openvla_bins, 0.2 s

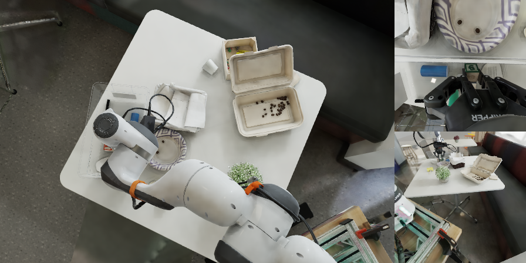R -236 46 1215, -1 18 98, -11 98 -18, 30. Camera 1244, 0 -18 -98

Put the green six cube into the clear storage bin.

128 128 128 128 128 128 0
